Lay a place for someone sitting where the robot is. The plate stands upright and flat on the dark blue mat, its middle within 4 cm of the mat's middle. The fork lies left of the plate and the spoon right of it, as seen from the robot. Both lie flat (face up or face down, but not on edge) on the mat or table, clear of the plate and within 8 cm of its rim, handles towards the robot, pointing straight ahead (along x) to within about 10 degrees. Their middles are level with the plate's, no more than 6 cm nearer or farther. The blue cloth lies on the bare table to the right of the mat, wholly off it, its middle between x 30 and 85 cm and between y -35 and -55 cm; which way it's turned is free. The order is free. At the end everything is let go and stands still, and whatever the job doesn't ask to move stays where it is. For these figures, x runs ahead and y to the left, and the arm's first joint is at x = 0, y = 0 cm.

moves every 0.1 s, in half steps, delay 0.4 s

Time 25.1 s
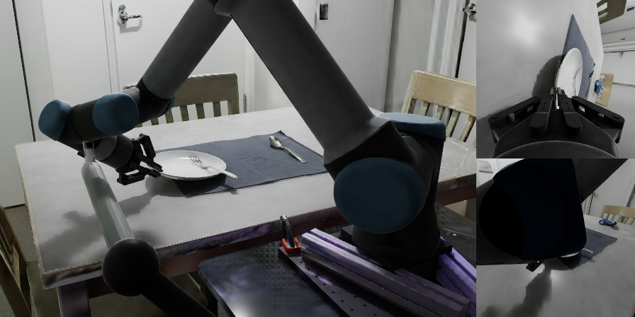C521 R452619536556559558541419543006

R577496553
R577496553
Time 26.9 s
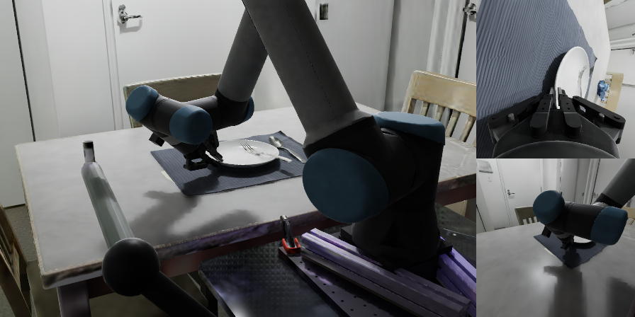C521 R487623559552567553547426548008

R500500500500500500514
R500500500500500500505
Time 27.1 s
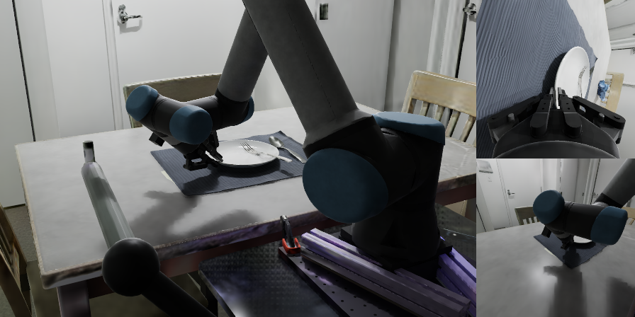C521 R487623559551567553547426548008

hold
hold
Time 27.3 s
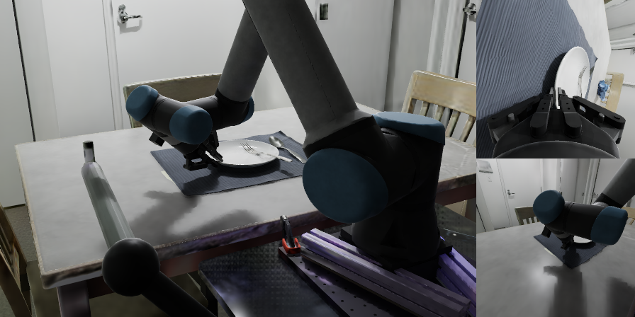C521 R487623559551567553547426548008

hold
R487482485
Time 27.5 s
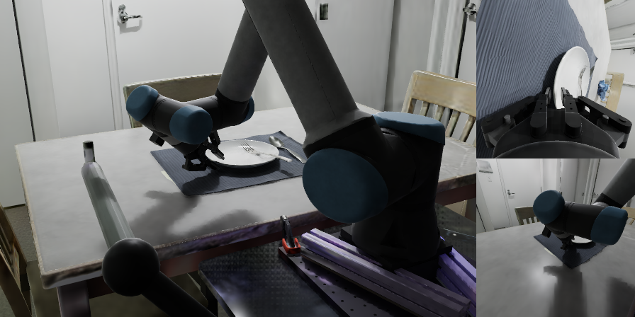C521 R487623559551567553547426548021

R475464473498498498500
R479432472490502508500
R491412482482504521500
R549426497471508537511
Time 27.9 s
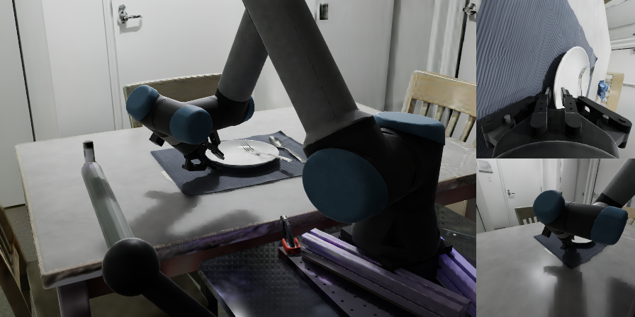C521 R487623559551567553547426548021

R599460506464508542511
R638490514459510545510
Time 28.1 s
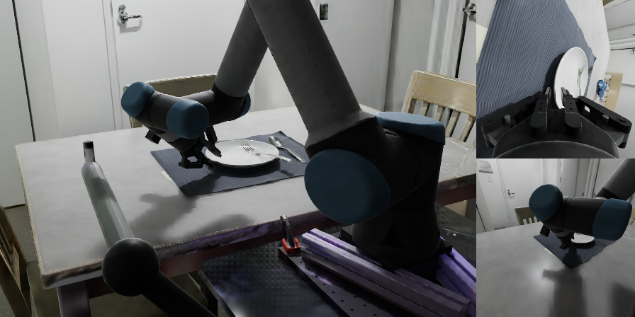C521 R485619556551568553547426549021

R637496516461512544500
R640502514461512546500
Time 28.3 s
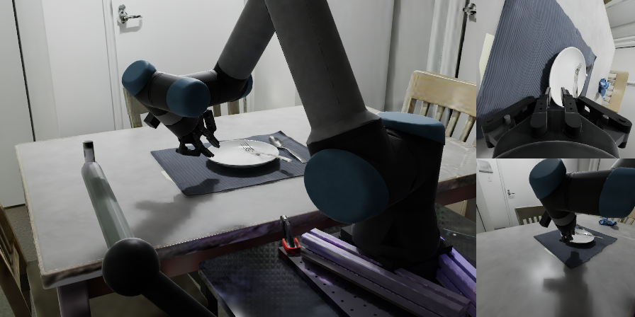C521 R485612555547575547553434553022

R638502514461512546500
R622502511466508540500
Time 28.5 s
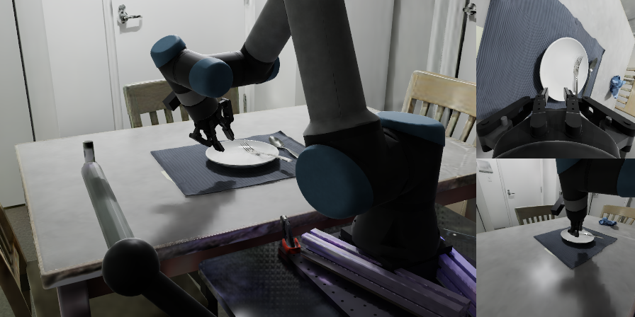C521 R495609555536586535563449559032

R604500510471508533500
R558500505483504517500
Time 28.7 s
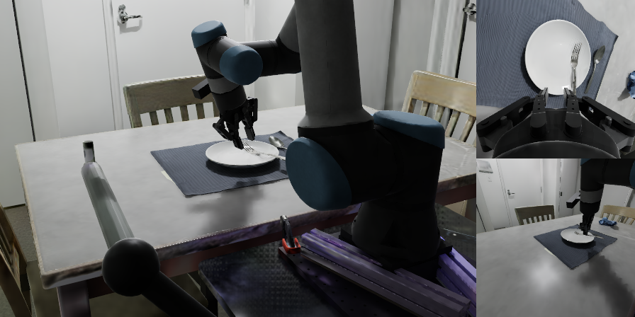C521 R508609557525594523571467561032

R524500502493502507500
hold
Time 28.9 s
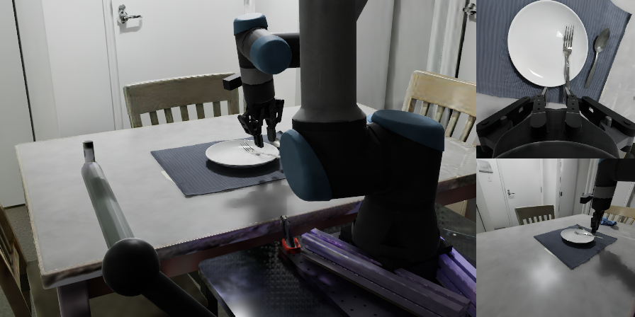C521 R517609558514598513576481562032

hold
hold
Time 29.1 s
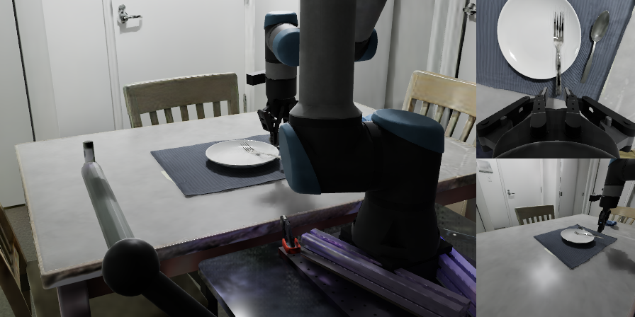C521 R529609559502600501579498561032

hold
R498524500
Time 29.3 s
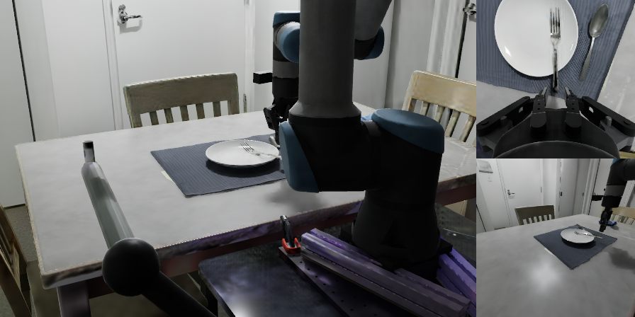C521 R530609559500600500579500561032

R498550500
R496564499
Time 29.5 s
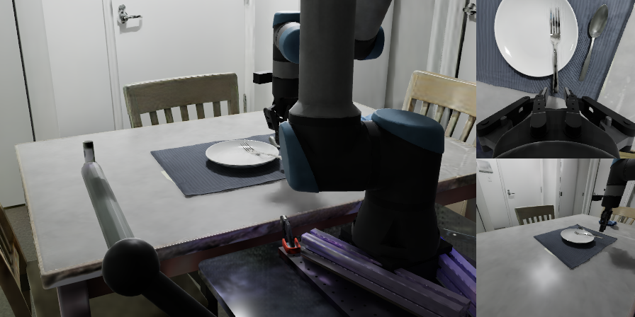C521 R530609559500600500579500561032

R498558498
R498542498
R499530496
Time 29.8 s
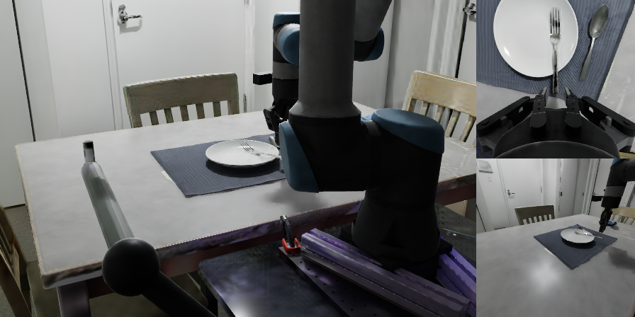C521 R530611559500600500579500561032

R498514498
R498508498
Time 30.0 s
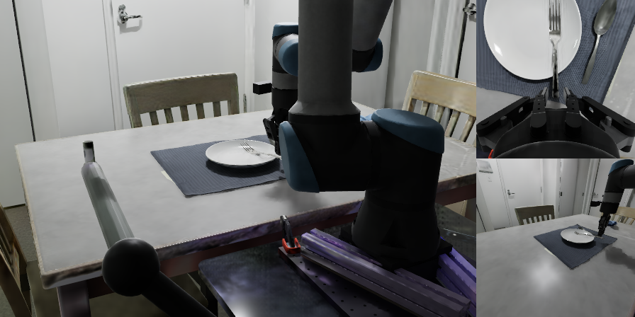C521 R530617559500600500579500561032

R498504498
R498504498
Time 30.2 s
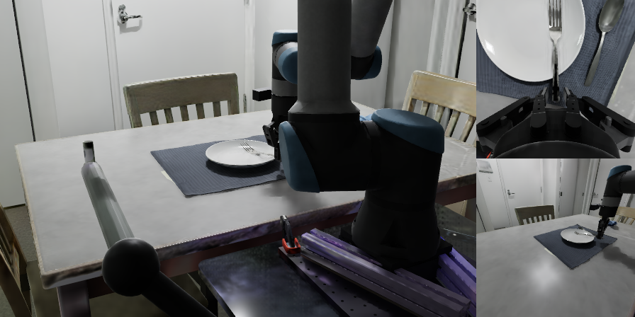C521 R530620559500600500579500561032

hold
hold
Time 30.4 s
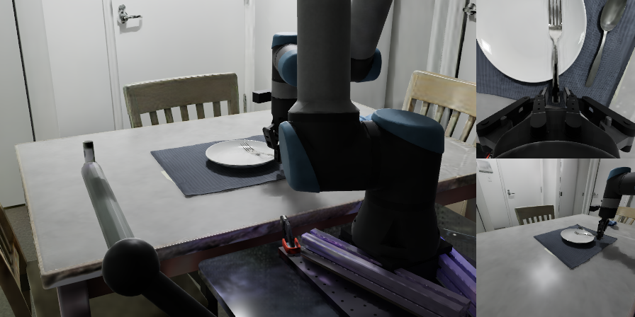C521 R530621559500600500579500561032

hold
R500500498500502502468
R500500498500502502468
R500500500500500500469
R502500500500500500484
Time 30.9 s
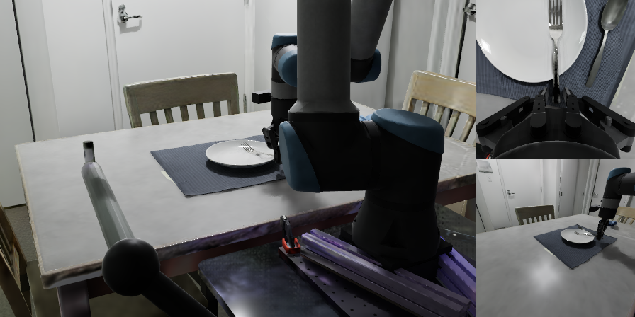C521 R530622559500600500579500561032

R502498500500500500486
R500498500500500500486
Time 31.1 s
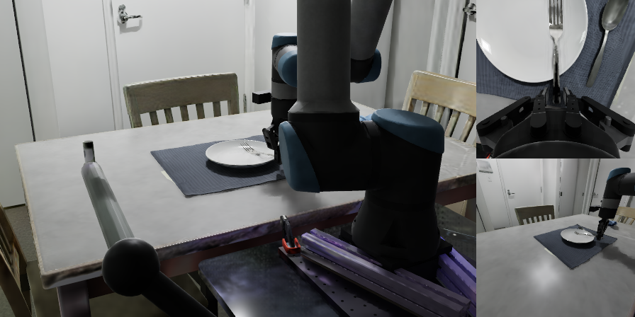C521 R530622559500600500580500560023

R500498502500500500486
hold
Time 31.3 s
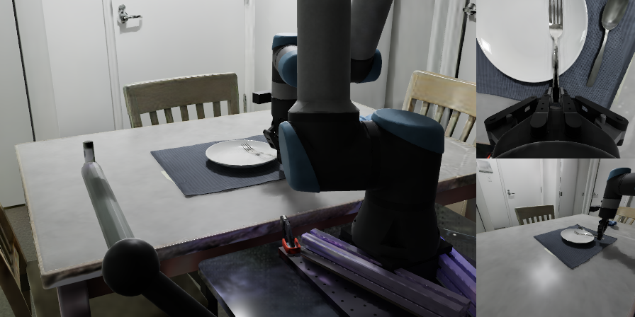C521 R530622559500600500580500560014

hold
hold
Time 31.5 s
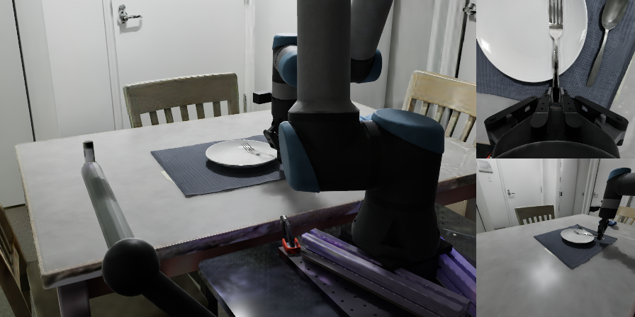C521 R530622558500600500580500560014

hold
R500468500
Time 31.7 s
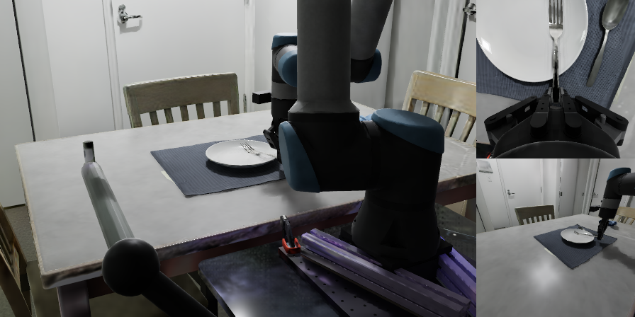C521 R530622558500600500580500560014

R498438500
R458432488502504500490
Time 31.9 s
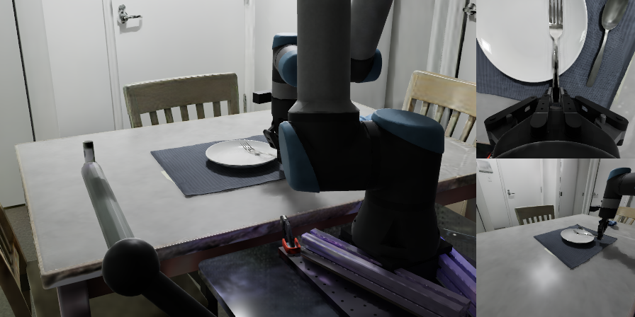C521 R530622559500600500580501560014

R417450474504508501490
R381478461507512503490
R375492460507514503490
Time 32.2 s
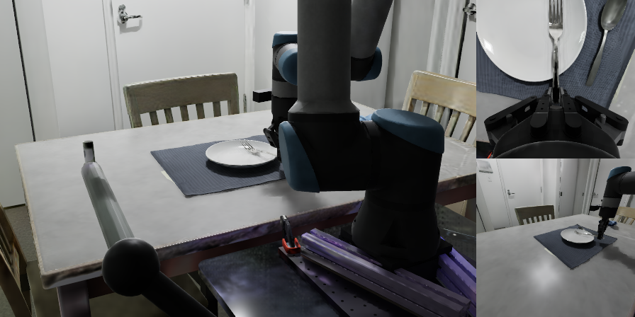C521 R530619558500600499580501560014

R369504459507516505490
R370506457506516503490
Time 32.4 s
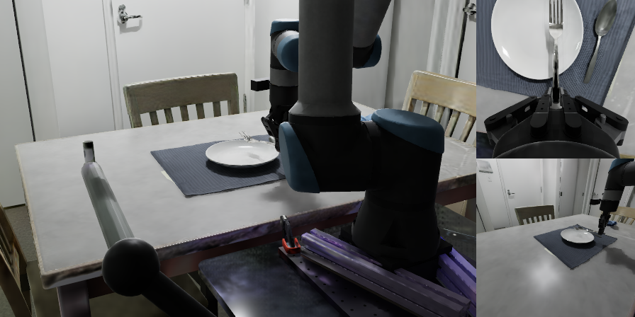C521 R528614558500600500580501560014

R372508457507514503490
R374510458507514503490
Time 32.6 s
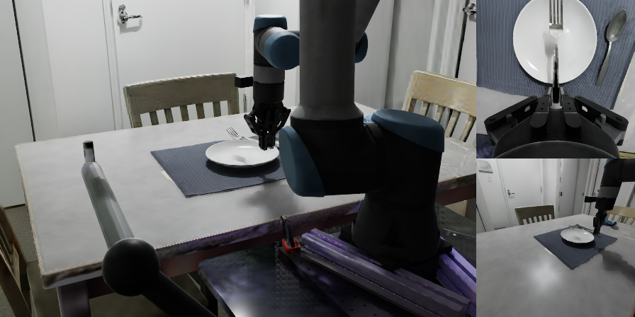C521 R515611554499600502583500556014

R406530470506510503490
R435548479502506502490
